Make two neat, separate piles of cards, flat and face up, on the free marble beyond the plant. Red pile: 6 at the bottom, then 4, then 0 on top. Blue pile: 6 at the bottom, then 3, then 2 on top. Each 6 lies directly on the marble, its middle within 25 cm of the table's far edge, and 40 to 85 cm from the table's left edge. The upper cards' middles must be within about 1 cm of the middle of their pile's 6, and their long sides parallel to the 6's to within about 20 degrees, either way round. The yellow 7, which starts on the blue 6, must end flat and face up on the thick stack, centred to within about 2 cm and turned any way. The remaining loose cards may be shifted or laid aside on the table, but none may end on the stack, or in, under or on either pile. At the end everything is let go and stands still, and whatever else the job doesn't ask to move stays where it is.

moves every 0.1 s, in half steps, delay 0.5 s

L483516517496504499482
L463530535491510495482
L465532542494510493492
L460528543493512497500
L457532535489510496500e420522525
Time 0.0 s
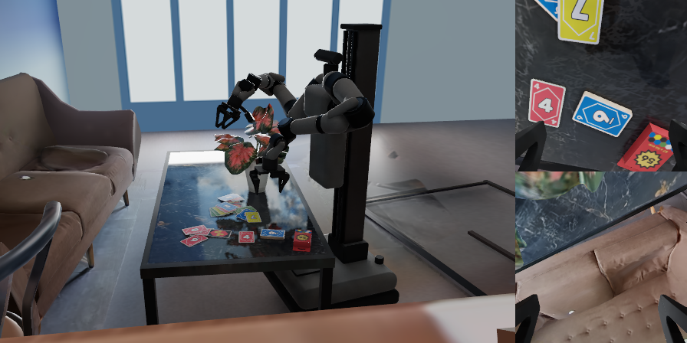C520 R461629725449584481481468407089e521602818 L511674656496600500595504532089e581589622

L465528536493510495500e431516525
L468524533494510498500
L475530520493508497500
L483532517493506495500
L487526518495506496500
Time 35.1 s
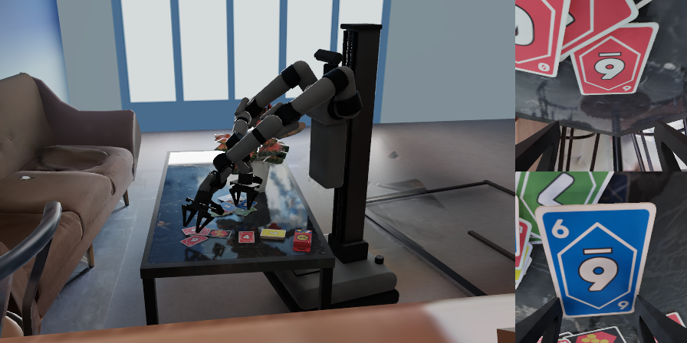C520 R486696671490599487587502451053e493615754 L442695624464585461573499431068e527601661

R484498524498514499500
R466496549498528499500
R461500547499528502500
R461498547499528502500
R463490548496532500500
R469492537496524500500
R457498550499528502500
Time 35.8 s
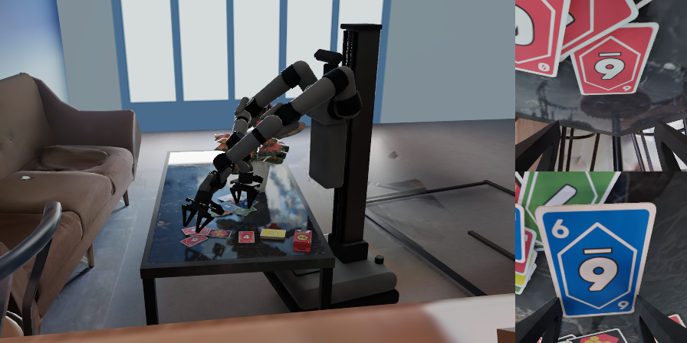C520 R485695674490599487585502448053e493615757 L442695624464585461573499431068e527601661

R457492550497534501500
R466492538497526501500
R461494545497528501500
R460492549496534500500
R465494542497526501500
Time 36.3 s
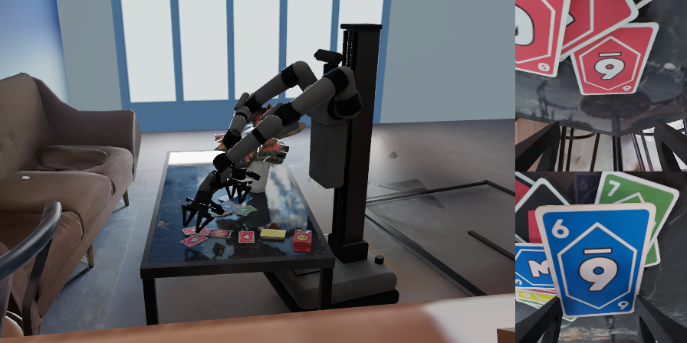C520 R478696687488599490571501430053e493612769 L442695624464585461573499431068e527601661

R462496550499526502500
R462492550496532500500
R466494538497526501500
R463500548499528502500
R463502552496534500500
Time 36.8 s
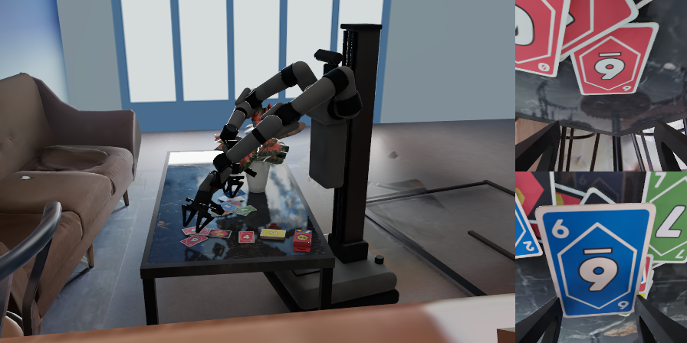C520 R469694698485598491552500414053e494609780 L442695624464585461573499431068e527601661

R468500544497526501500
R464502549497528501500
R461502552496534500500
R467502541496526500500
R465506547498526499500
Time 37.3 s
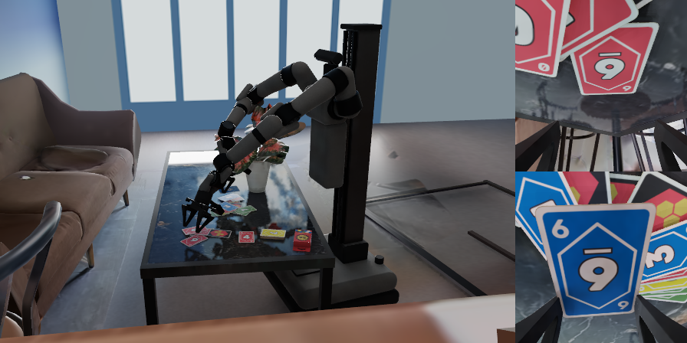C520 R462693709483598493531499405053e497606787 L442695624464585461573499431068e527601661

R462508550496534500500
R465506542497528501500
R464508550497528501500
R460508553496532500500
R466508545496526500500
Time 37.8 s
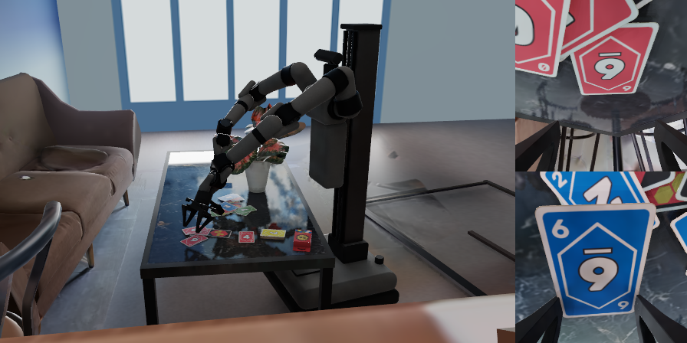C520 R454693721482598497509498400053e499604794 L442695624464585461573499431068e527601661

R464508550497528501500
R459508551495534502500
R464506544497528503500
R464508549497526501500
R467508543496526500500
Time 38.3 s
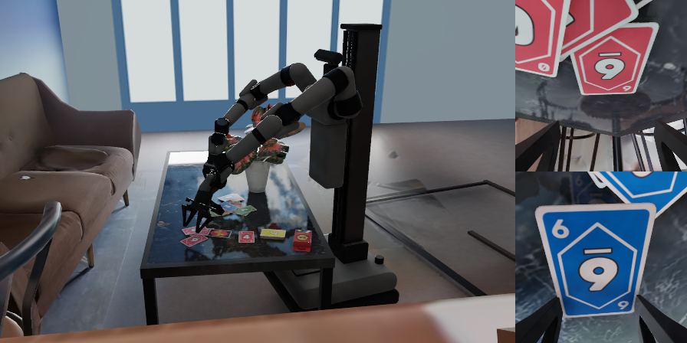C520 R447695732482598499485497401053e501603798 L442695624464585461573499431068e527601661

R464508544497528503500
R479504528497518503500
R481504521497514501500
R479504522497514501500
R476504525499516504500
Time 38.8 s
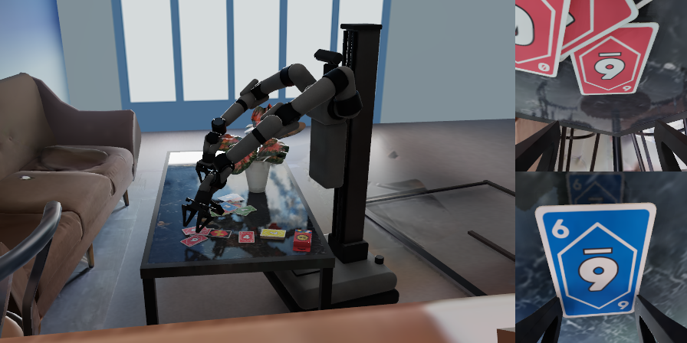C520 R440696743482598502464495407053e503603800 L442695624464585461573499431068e527601661

R483504517497512501500
R485504516497510501500
R483502517499510502500
R486502514497510501500
R483502517497512503500
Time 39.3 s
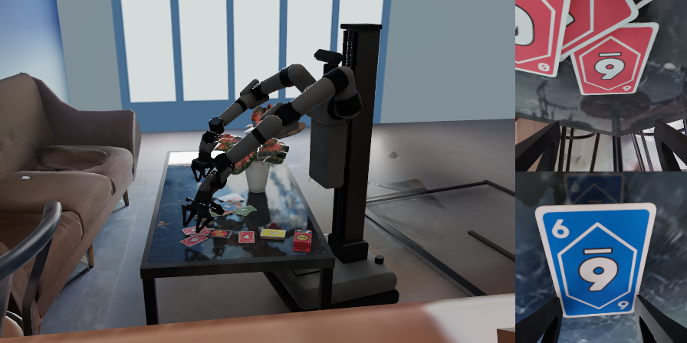C520 R435697750482598503451494413053e503604801 L442695624464585461573499431068e527601661

R486502514499510504500
R489502511499506502500
R491502507
R492500503
R496500500
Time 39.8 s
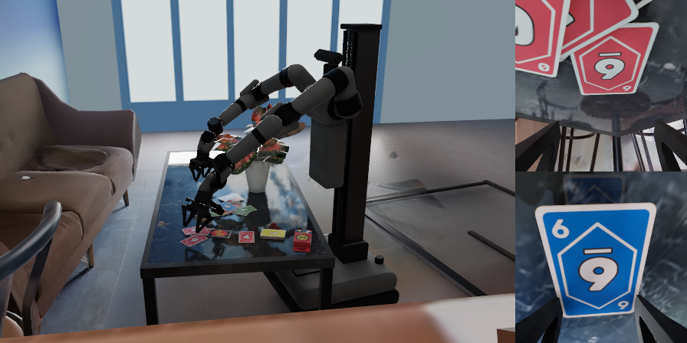C520 R433698753483599504446494416053e503604801 L442695624464585461573499431068e527601661

R496502500
R496500500
R496500500
hold
hold
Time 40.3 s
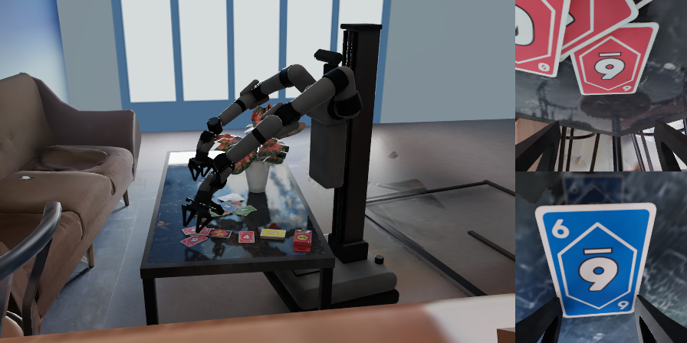C520 R432698755483598504443494418053e503604801 L442695624464585461573499431068e527601661

hold
hold
R499512502
R500522500
R503528499
R502522494
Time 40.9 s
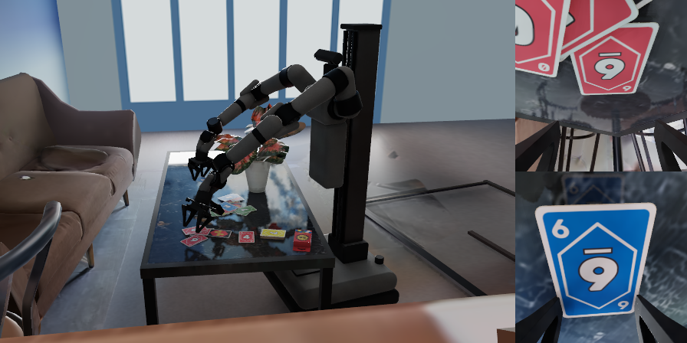C520 R431698755482598504443493418053e503605801 L442695624464585461573499431068e527601661

R500516496
R496512499
R497512497
R500512496
R500510496
R500508496
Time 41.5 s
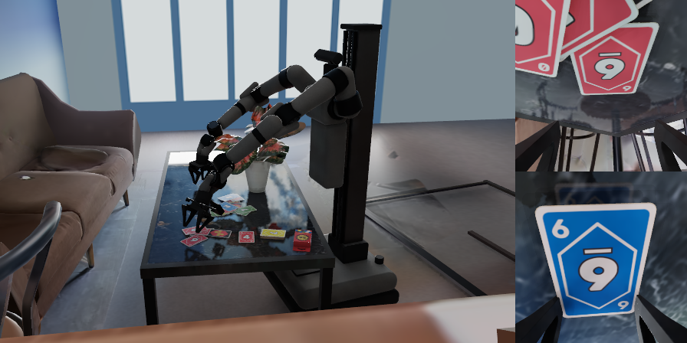C520 R432703756483598504442493419053e503607800 L442695624464585461573499431068e527601661

R499504497
hold
hold
hold
hold
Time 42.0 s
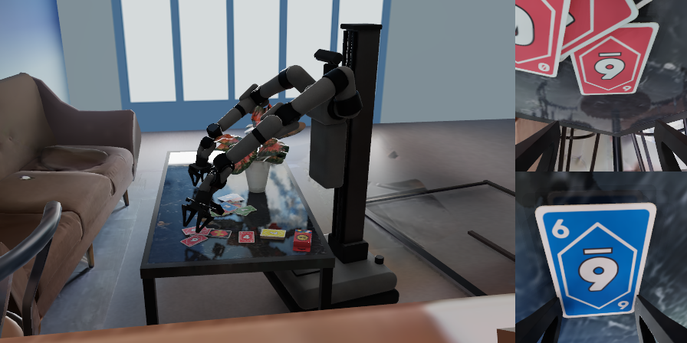C520 R432706756483598504442493419053e502609799 L442695624464585461573499431068e527601661

hold
hold
hold
R500500500500500500519
R500500500499500502519
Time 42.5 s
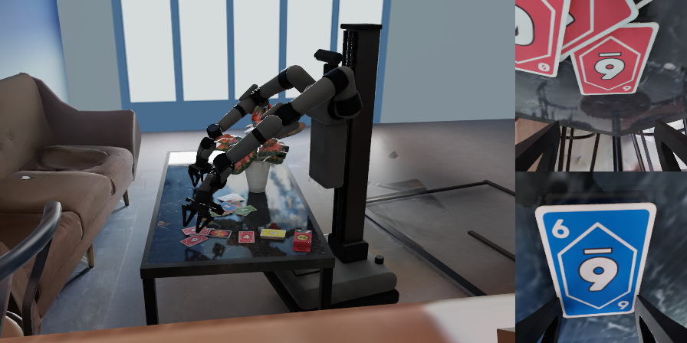C520 R431706755483598504442493419053e502609799 L442695624464585461573499431068e527601661

R501500498500500500512
hold
hold
hold
hold
R507456492
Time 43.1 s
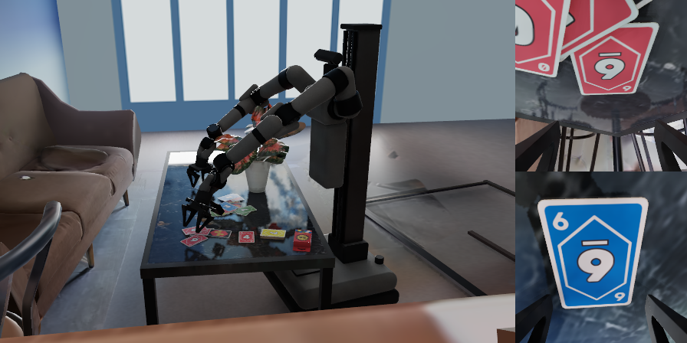C520 R431706755482598504442492419070e502609799 L442695624464585461573499431068e527601661

R513412482501504498500
R514414463502506501500
R514442458503508503500
R533472446
R532492467
R524490464501504498500
R528488449501508498500
R538486427
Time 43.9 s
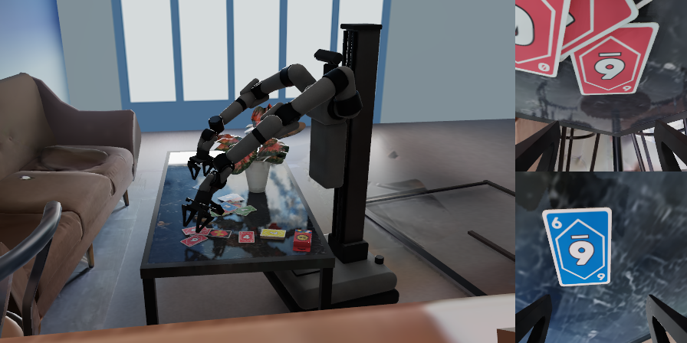C520 R434693748482598504441493420070e503603801 L442695624464585461573499431068e527601661

R528492449501500498500
R525490458503502499500
R527488450503506499500
R537486431501504498500
R526488448
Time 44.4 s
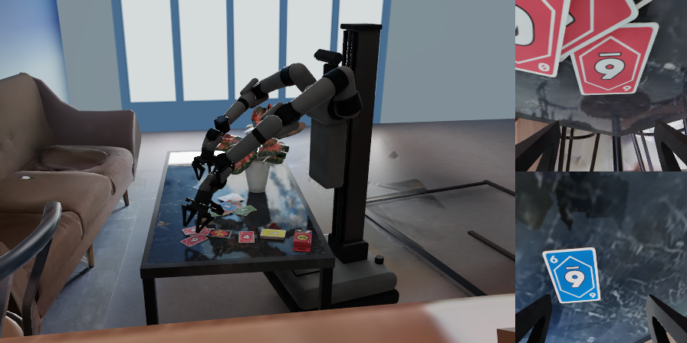C520 R442691738484599506437495422070e502603799 L442695624464585461573499431068e527601661

R524490454
R528490449502504501500
R537488435501504498500
R527486446
R522488453500502500500
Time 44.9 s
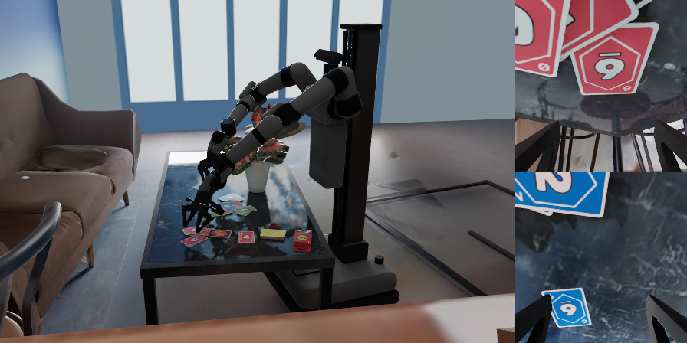C520 R450690724487599507435497424070e499605793 L442695624464585461573499431068e527601661

R529490451
R539490436501504498500
R525490452
R517498460
R517508466502504501500
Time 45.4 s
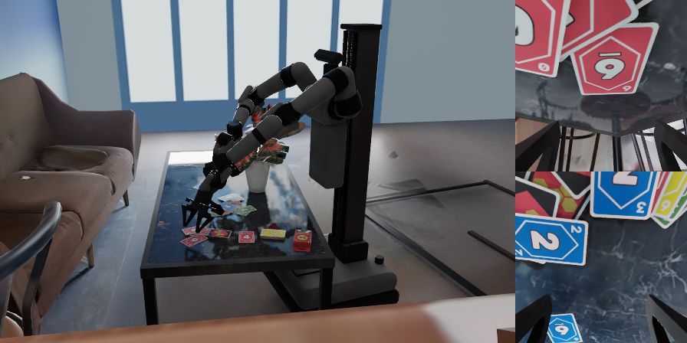C520 R457689712489599508433498426070e497608786 L442695624464585461573499431068e527601661

R521512467504504500500e493500457
R520508465e492494460
R511502472500502500500
R499498485
R495504496
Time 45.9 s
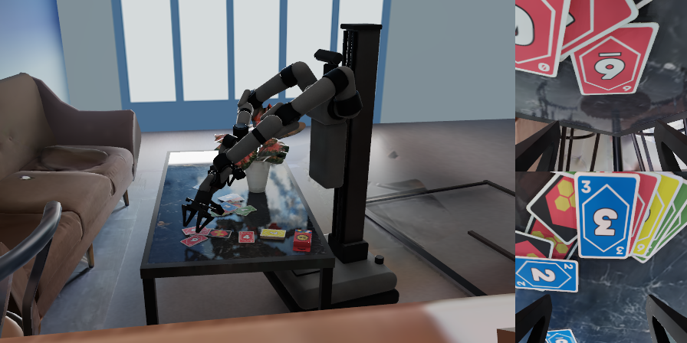C520 R464688701490599508431499428070e494611778 L442695624464585461573499431068e527601661

R496512500
R496516499
R498516499
R498516499e498498493
R496516499e499498491
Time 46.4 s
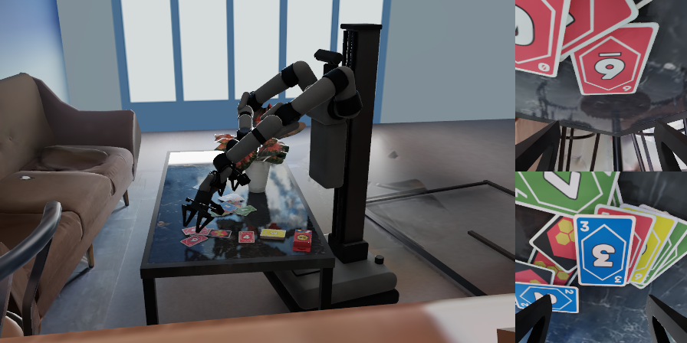C520 R469691695491599511431502428070e493612771 L442695624464585461573499431068e527601661

R498510499
R497500497
hold
R496500499
R496498499
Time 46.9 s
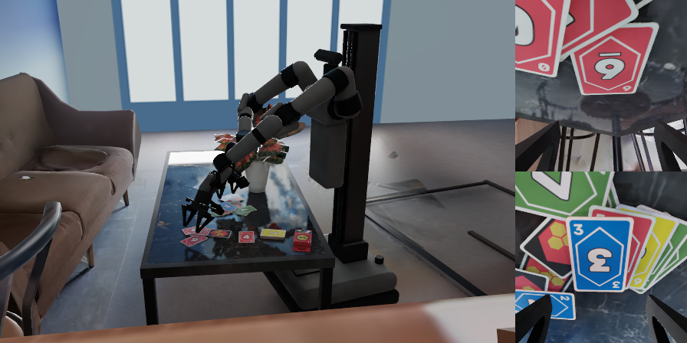C520 R468694695491599510430501429070e494613770 L442695624464585461573499431068e527601661

R496498499
hold
hold
R495516502
R494528504
R496532505500500500500
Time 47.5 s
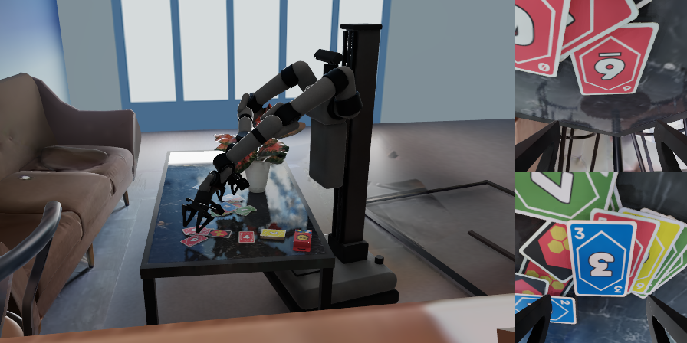C520 R468695695491599510430501429071e494613770 L442695624464585461573499431068e527601661

R504528501
R503522499499500502500
R500518500
R500518500
R501514503
R502510501
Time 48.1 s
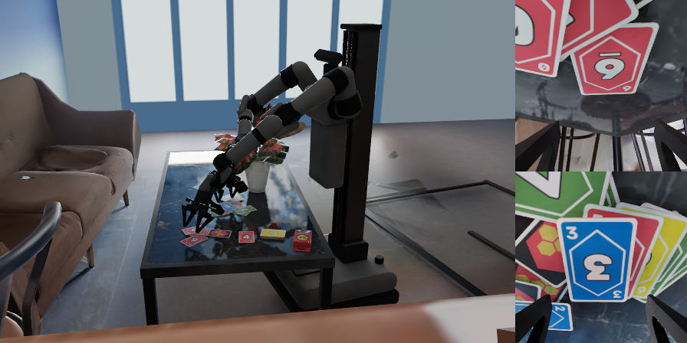C520 R467699696491599510429501430071e494615769 L442695624464585461573499431068e527601661

R503508499
R503510499
R503510499
R503510499
R503510499
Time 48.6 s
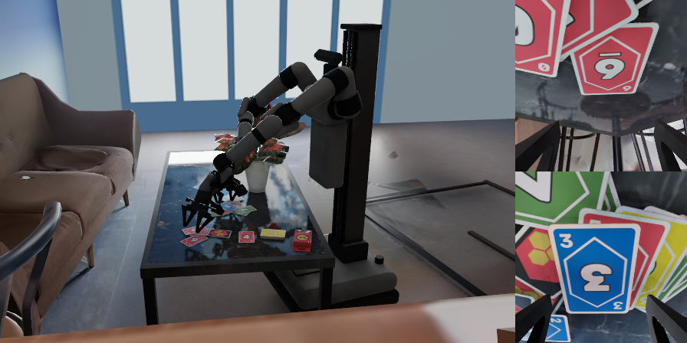C520 R466702696490599510428500430071e494617769 L442695624464585461573499431068e527601661

R503508499
R503506499
R503504497
R503504499
hold
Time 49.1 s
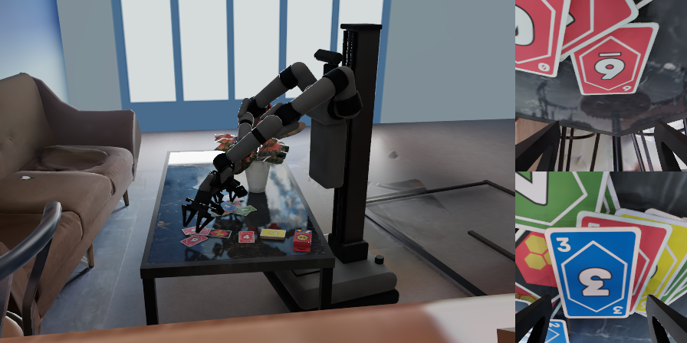C520 R466704696490599510428500430071e495618769 L442695624464585461573499431068e527601661

hold
hold
R500502500500500500495
R500504500500500500495
R500506500500500500495
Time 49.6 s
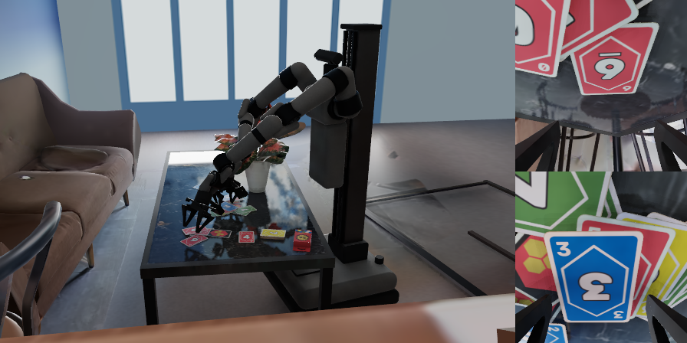C520 R466704696490599510429500430071e495618768 L442695624464585461573499431068e527601661

R500506500500500500495
R500502500500500500495
R502502501500500500495
R502502501500500500495
R502502501501500498495
R502502501501500498495
R502502501501500498495
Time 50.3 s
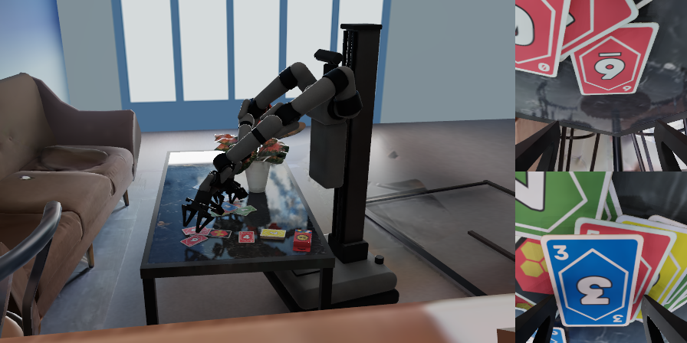C520 R466705696489599510429499430063e495619768 L442695624464585461573499431068e527601661

R502500501500500500495
R502500501500500500495
R501490503501500498495
R501476503501500498507
R501446498
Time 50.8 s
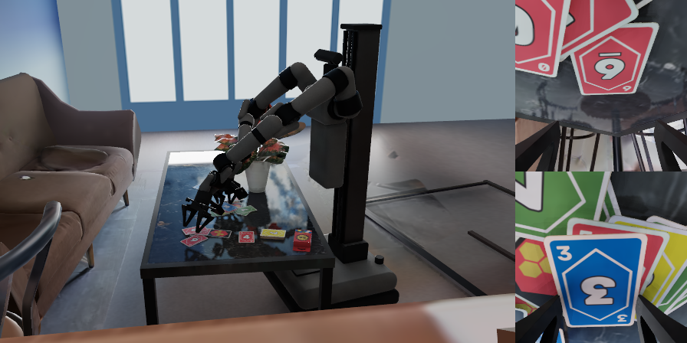C520 R466705696489599510429499430055e495619768 L442695624464585461573499431068e527601661

R496420500
R489442502
R489476507
R497496507
R497496507
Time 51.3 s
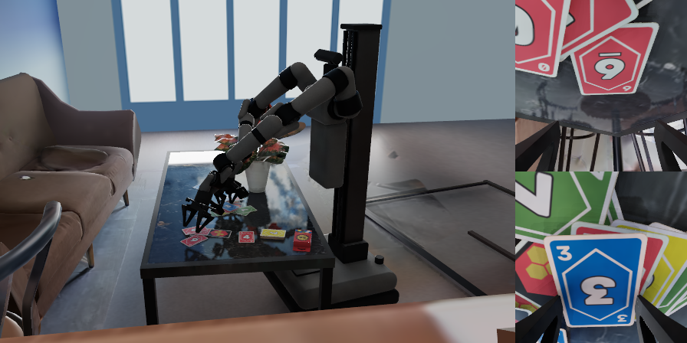C520 R468703695491599509430500429054e495618769 L442695624464585461573499431068e527601661

R497496507
R498496506
R499498504
hold
hold
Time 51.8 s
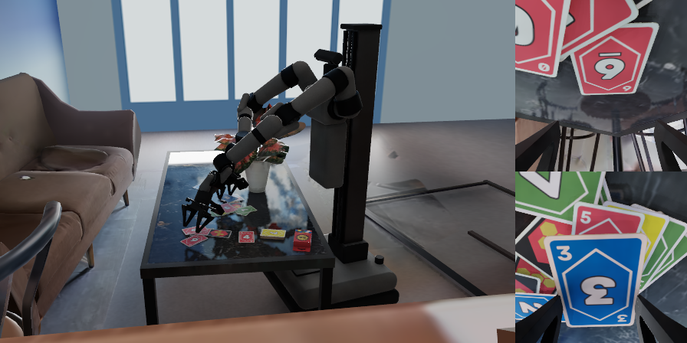C520 R467695695489599509430499428054e494613770 L442695624464585461573499431068e527601661

R483496523
R464494549499496502500
R454494560
R449490556499496504500
R451488550497494501500
R453490551497494503500
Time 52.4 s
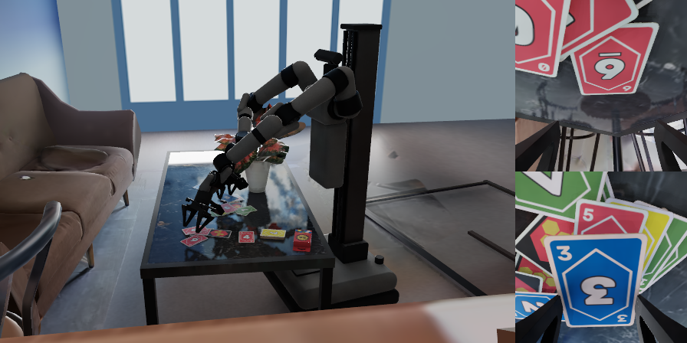C520 R467695696490599510430500429054e494613771 L442695624464585461573499431068e527601661

R450492554499494504500
R451496556499494502500
R450496554
R448500557499496504500
R450504558499494504500
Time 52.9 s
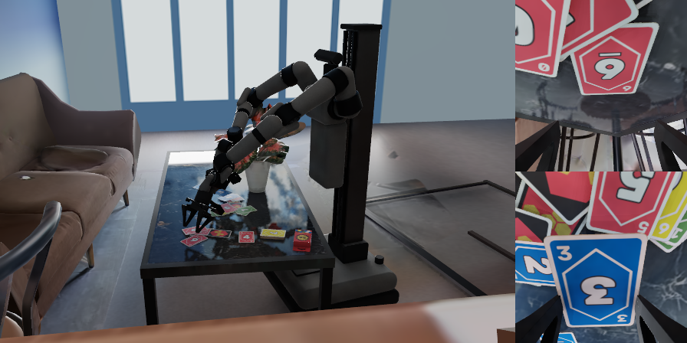C520 R458694710491599510432501427054e495609781 L442695624464585461573499431068e527601661

R453504557
R455508556499496502500
R456512554
R461514552498496499500
R475510533
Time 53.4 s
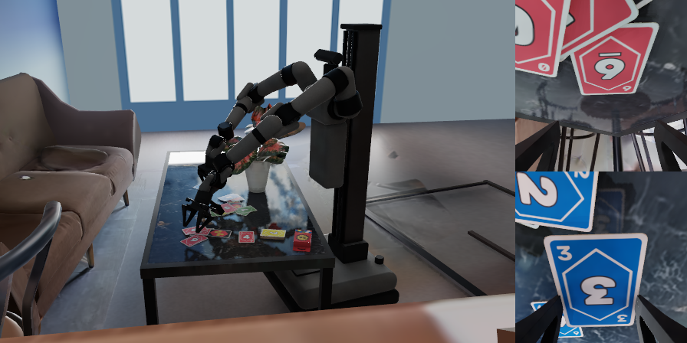C520 R447694724490599510436501423054e497605788 L442695624464585461573499431068e527601661

R479508526
R479508522497496501500
R477508526
R481506523499496502500
R483506517
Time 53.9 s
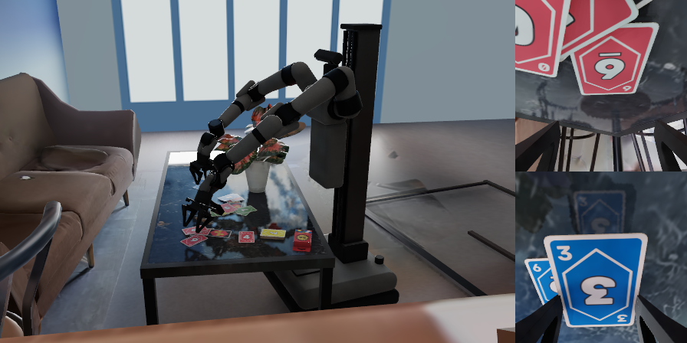C520 R437695737489599509438501422054e498604792 L442695624464585461573499431068e527601661

R484504513
R487504512
R488504510
R486504514
R488504510
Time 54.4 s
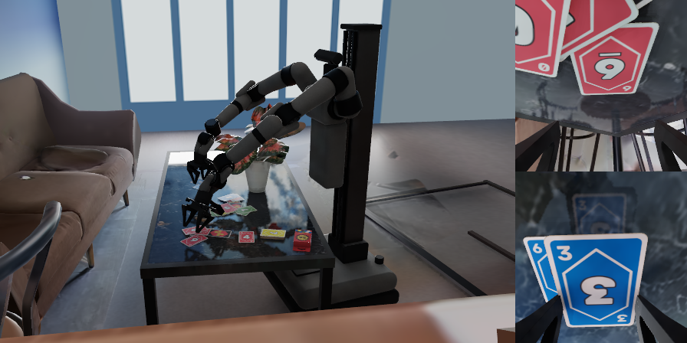C520 R434697743490599509439501421054e498604793 L442695624464585461573499431068e527601661

R492504505
R495504502
R496502499
R496502499
R496502499
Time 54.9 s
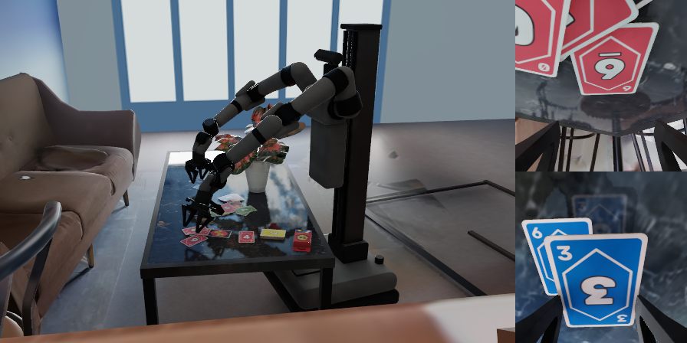C520 R431697746490599509439500421054e498604793 L442695624464585461573499431068e527601661

R496502499
R496502500
hold
hold
hold
hold
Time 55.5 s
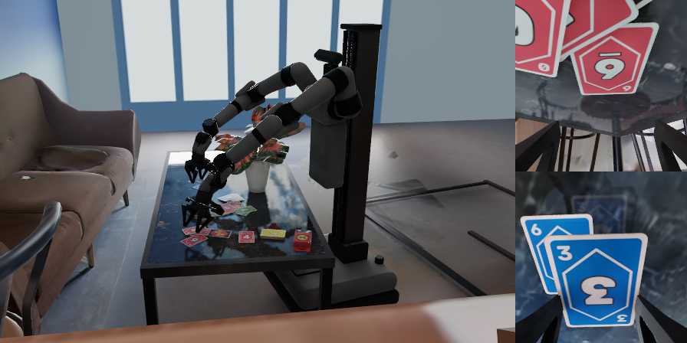C520 R431697746489599508439500421054e498604793 L442695624464585461573499431068e527601661

R508512512500498500500
R513522522
R516526530
R517524523
R513518516
R511512511
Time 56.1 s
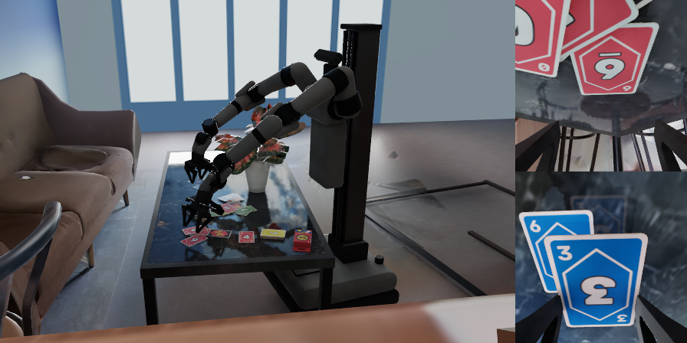C520 R430698747489599508440499420054e499605793 L442695624464585461573499431068e527601661

R511510511
R511510511
R508512507
R506512502
R504512500
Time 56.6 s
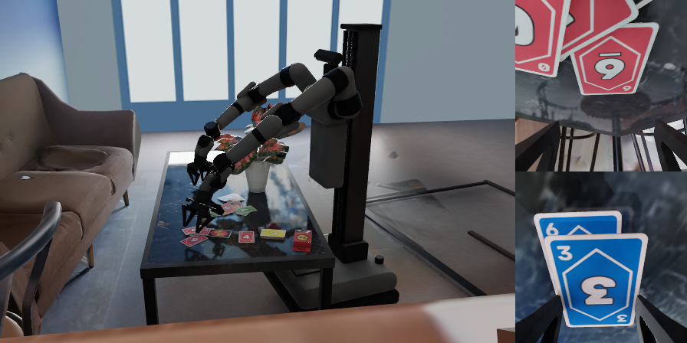C520 R432703752488599508440499420054e500606795 L442695624464585461573499431068e527601661

R503510499
R501506503
R501504496
R502502494
R501500496
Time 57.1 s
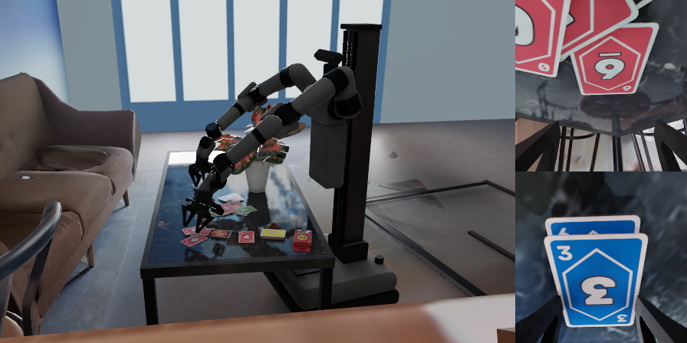C520 R434705754488599508440499420054e500606796 L442695624464585461573499431068e527601661

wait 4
R501500498500498500518
R501500498499498502518
R501500498499500502512
hold
hold
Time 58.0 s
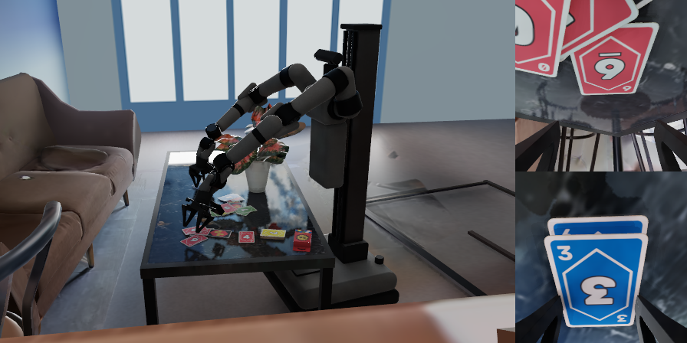C520 R434706754488599508440499420054e500607796 L442695624464585461573499431068e527601661

hold
hold
R501470498500510500500
R503440499500518500500
R505436498500530500500
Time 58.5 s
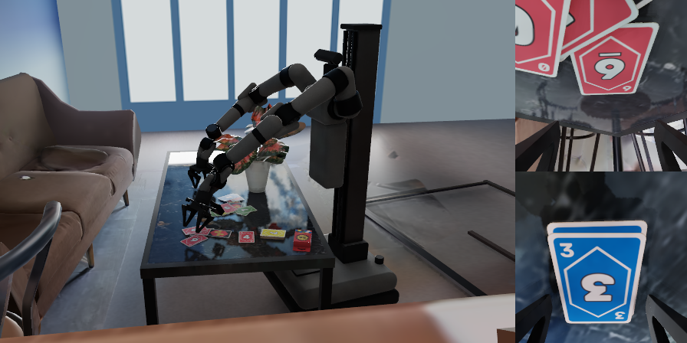C520 R434706754488599508440499420070e500606796 L442695624464585461573499431068e527601661

R503446499502538501500
R518464487501538498500
R529476479499538497500
R531480480499538497500
R530482477501538498500
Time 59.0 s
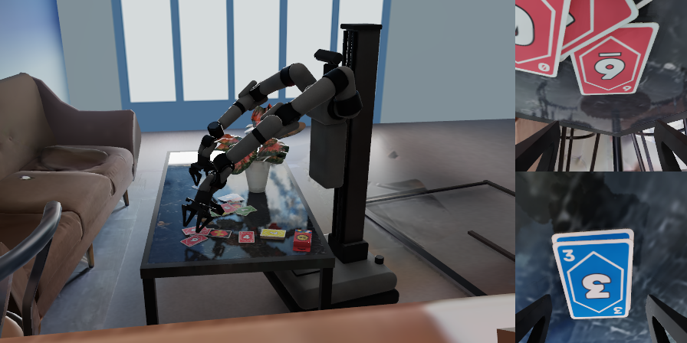C520 R436701752489599508434498425070e501604797 L442695624464585461573499431068e527601661

R532488472499538497500
R535492464497538497500
R536494462497536497500
R535496464498536499500
R534496462498536499500
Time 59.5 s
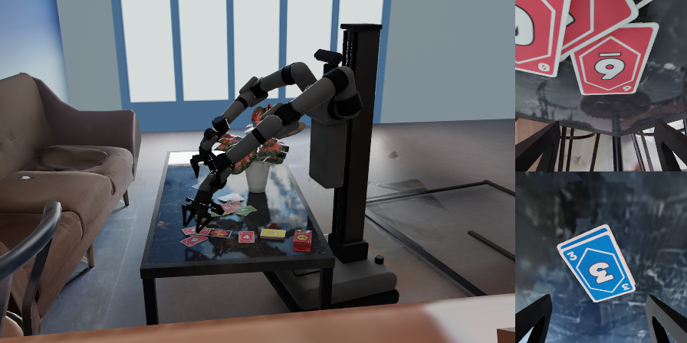C520 R440692749492599511412498453070e501601798 L442695624464585461573499431068e527601661

R535498460496536499500
R535498460496536499500
R535498464496538499500
R536500462497538497500
R536502462497536497500
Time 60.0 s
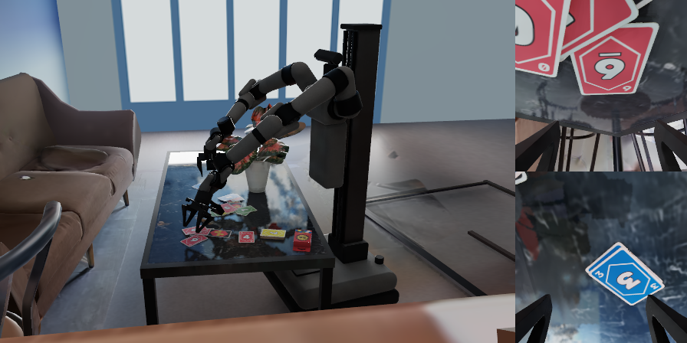C520 R448690742497599514401498487070e499603794 L442695624464585461573499431068e527601661

R538502461496536499500
R532498467500538500500
R528490470500544500500e485466460
R528482459499550502500
R527480450497556503500e495318389
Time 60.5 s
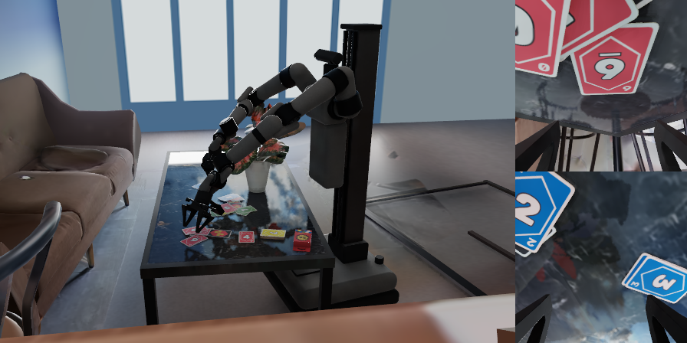C520 R456689734501599512403499522070e497610787 L442695624464585461573499431068e527601661

R509472459500564511500e510324378
R464458476503550520500e517370406
R455470479503542520500e516422429
R478494473499532513500
R506512479499520504500
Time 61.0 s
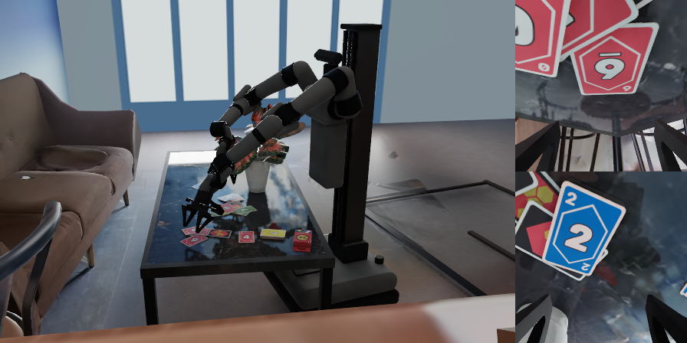C520 R469693727512599510411506544070e494604778 L442695624464585461573499431068e527601661

R501512487499508502500
R486508492499504504500
R489512496e503498480
R496516494e504498478
R499514491
